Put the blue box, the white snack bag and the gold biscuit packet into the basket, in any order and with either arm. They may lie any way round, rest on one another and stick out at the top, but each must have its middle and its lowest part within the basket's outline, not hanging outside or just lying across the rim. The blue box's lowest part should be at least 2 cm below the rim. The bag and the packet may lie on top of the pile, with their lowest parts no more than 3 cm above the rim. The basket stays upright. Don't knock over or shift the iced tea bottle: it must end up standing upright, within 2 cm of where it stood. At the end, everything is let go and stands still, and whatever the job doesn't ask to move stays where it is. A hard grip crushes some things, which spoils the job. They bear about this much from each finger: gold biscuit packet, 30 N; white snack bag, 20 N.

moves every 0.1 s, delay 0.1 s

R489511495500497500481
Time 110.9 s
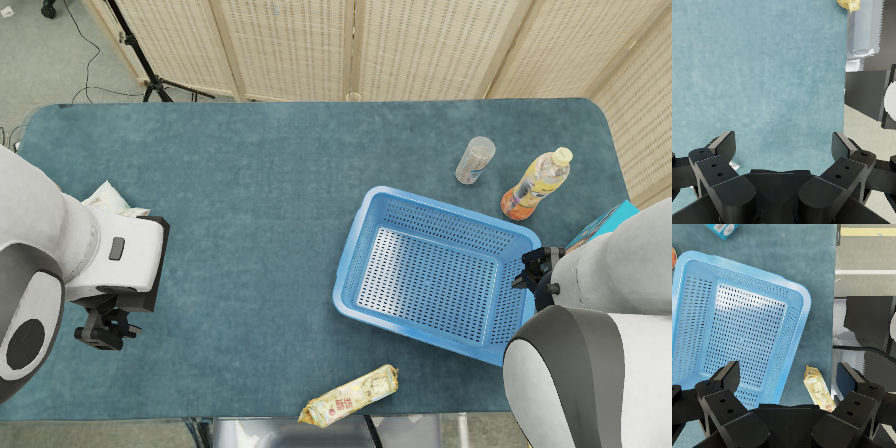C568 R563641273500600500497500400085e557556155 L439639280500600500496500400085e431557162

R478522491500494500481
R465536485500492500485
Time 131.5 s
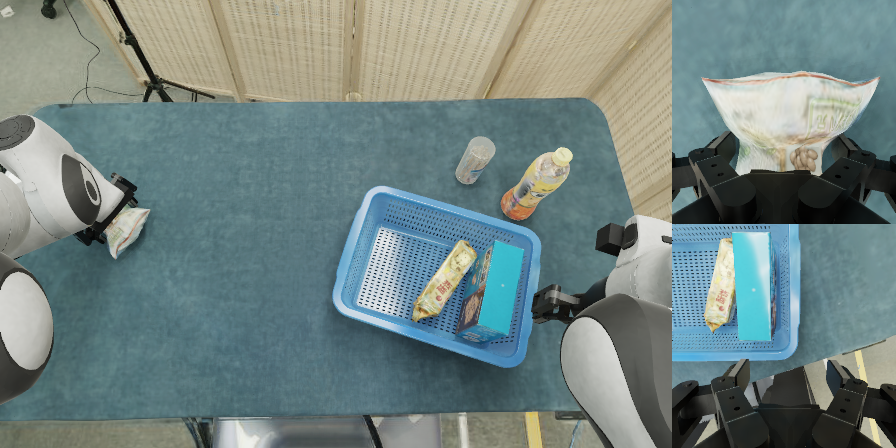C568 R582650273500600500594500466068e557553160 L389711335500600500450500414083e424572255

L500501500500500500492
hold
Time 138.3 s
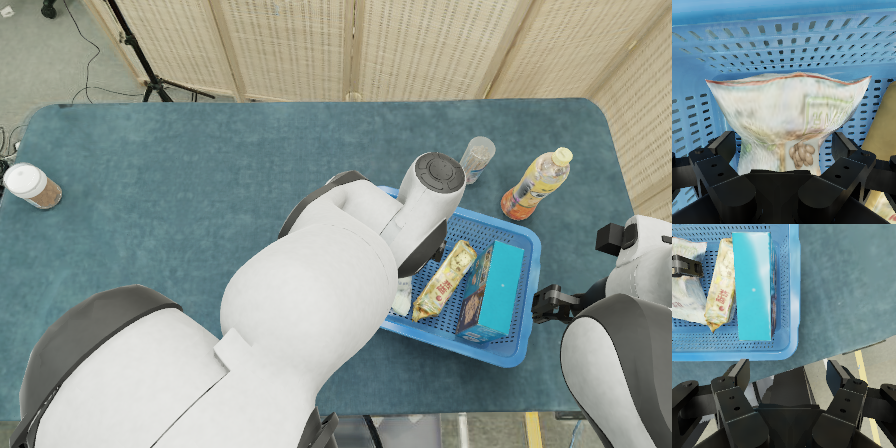C568 R582650273500600500594500466068e557553160 L537706318501600500593499462085e475576243

L497432499
L498435499
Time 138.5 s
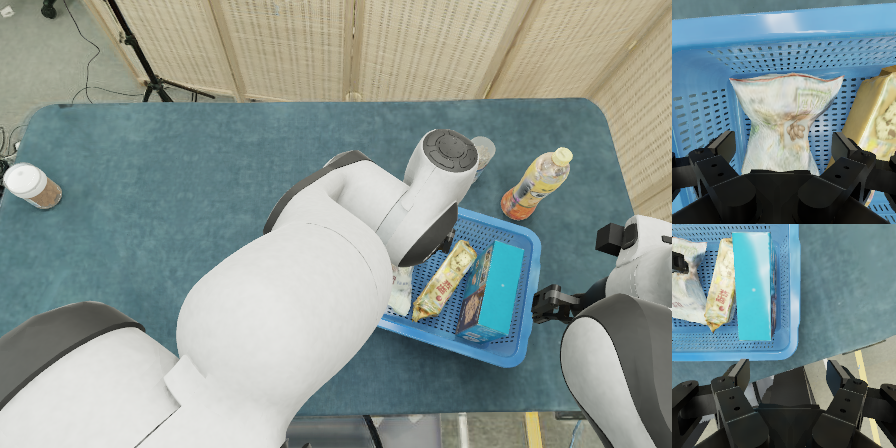C568 R582650273500600500594500466068e557553160 L537692318501600499593499462085e471570239

L499438499
L499450500
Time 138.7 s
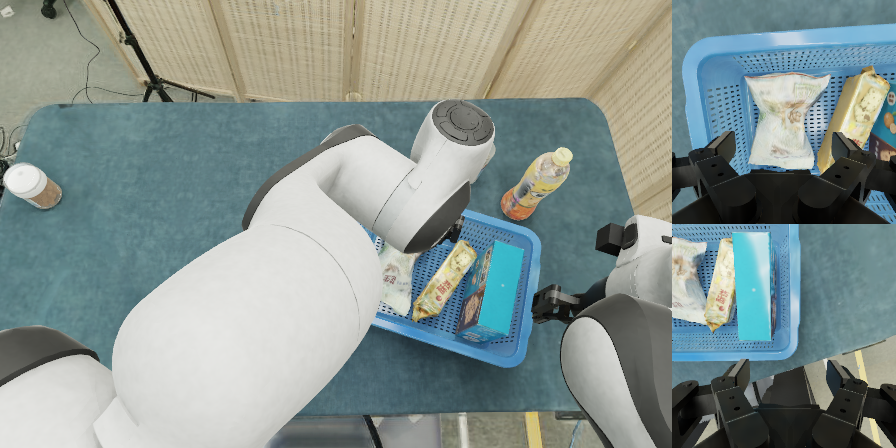C568 R582650273500600500594500466068e557553160 L537678318501600499593499462085e467565235

L499461500
L499484500
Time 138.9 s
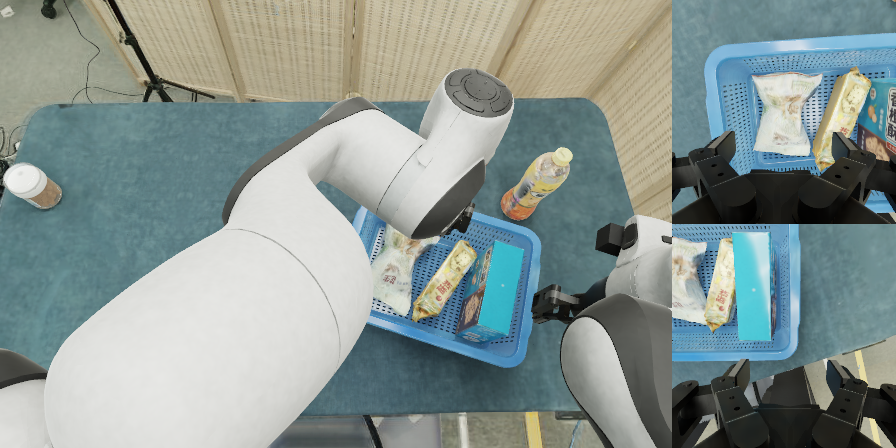C568 R582650273500600500594500466068e557553160 L537669318501600499593499462085e465562232

L500497500
L499504501
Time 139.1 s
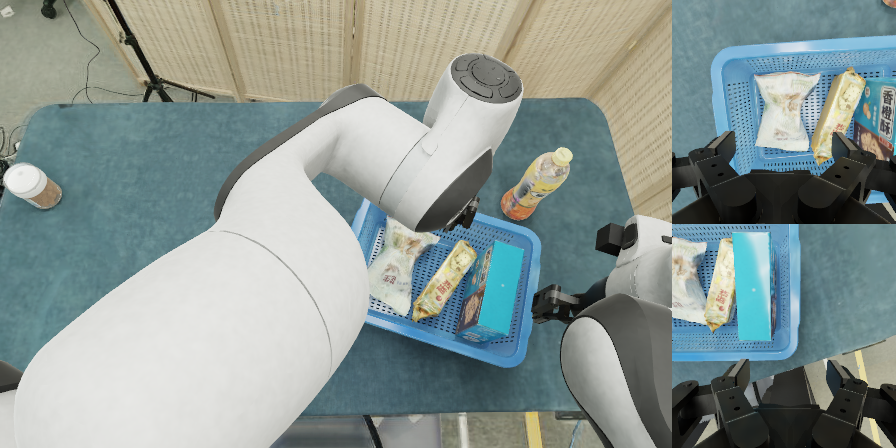C568 R582650273500600500594500466068e557553160 L537664318501600499593499462085e464561231

L500502502
hold
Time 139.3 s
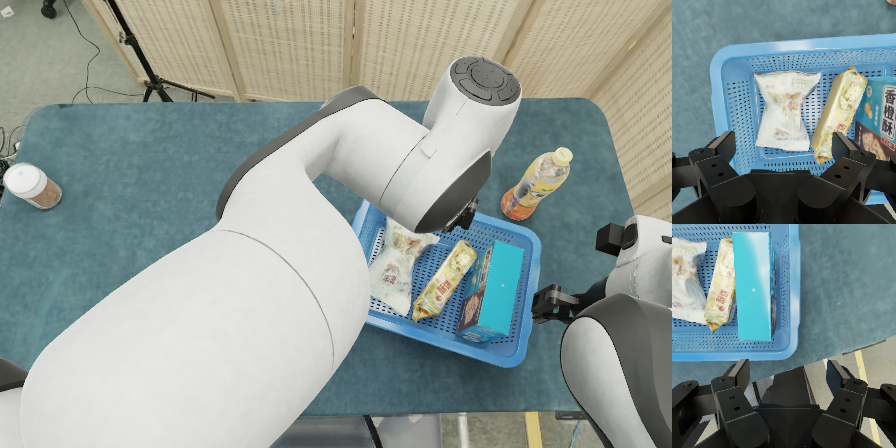C568 R582650273500600500594500466068e557553160 L537665318500600499593499462085e464561231

hold
hold
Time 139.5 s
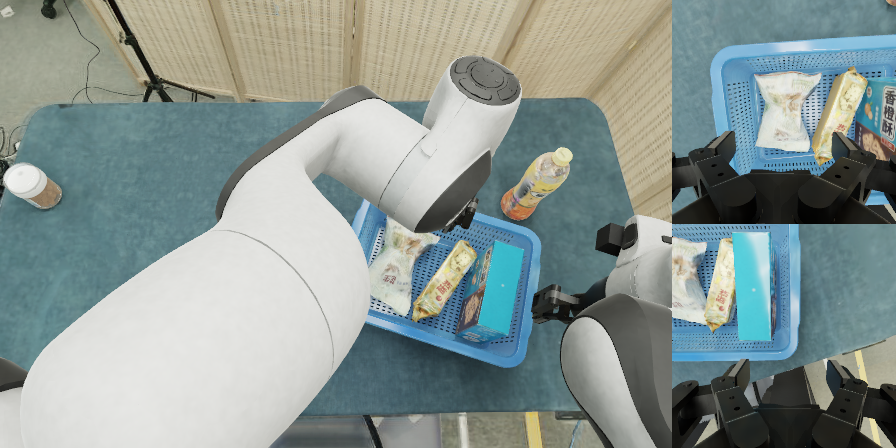C568 R582650273500600500594500466068e557553160 L537664318500600499593499462085e464561231

hold
hold
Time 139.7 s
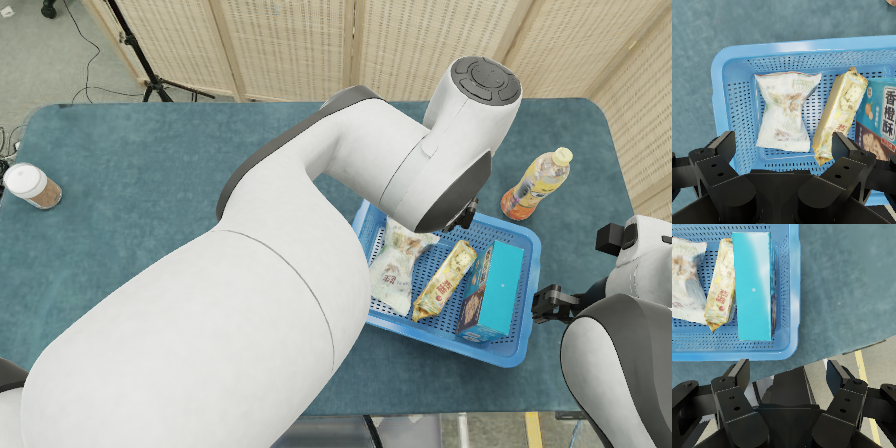C568 R582650273500600500594500466068e557553160 L537664318500600499593500462085e464561231

hold
hold
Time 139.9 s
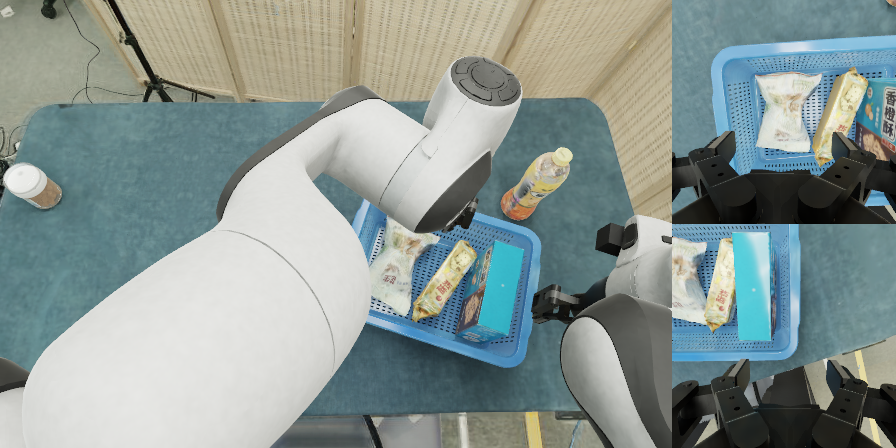C568 R582650273500600500594500466068e557553160 L537665318500600499593500463085e464561231

hold
hold
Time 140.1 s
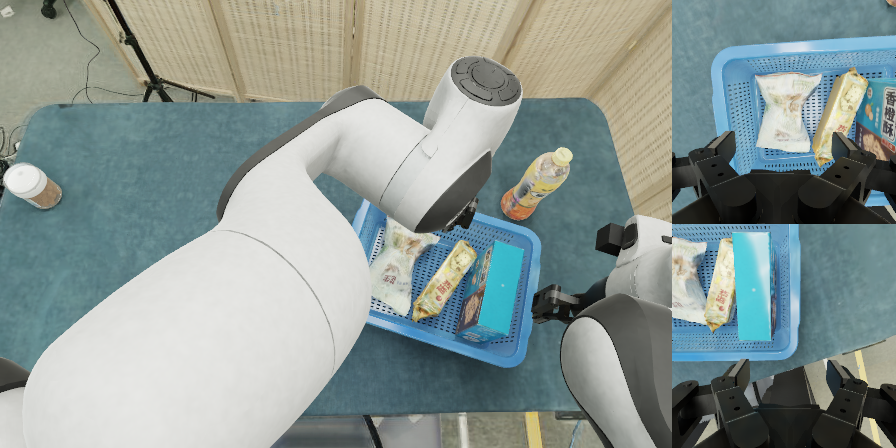C568 R582650273500600500594500466068e557553160 L537665318500600499593500463085e464561231

hold
hold
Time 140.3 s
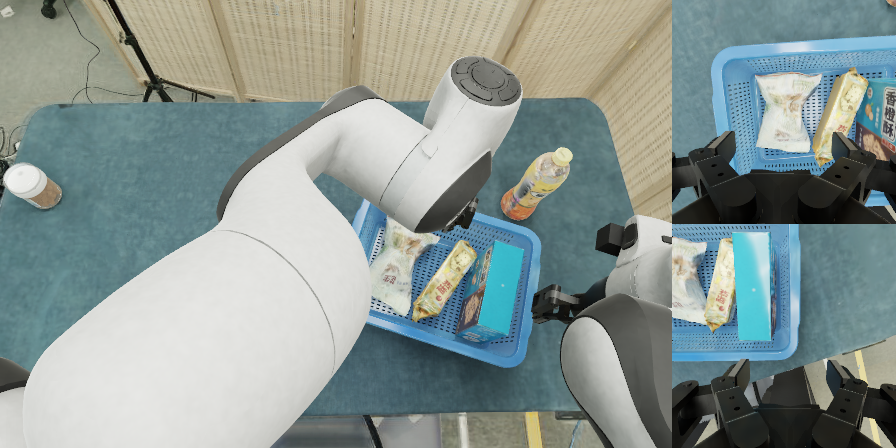C568 R582650273500600500594500466068e557553160 L537665318500600499593500463085e464561231

hold
hold
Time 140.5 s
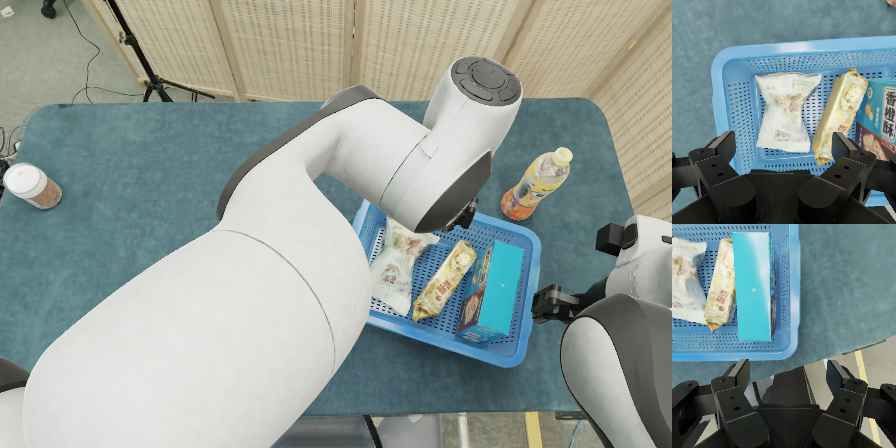C568 R582650273500600500594500466068e557553160 L537665318500600499593500463085e464562231

done
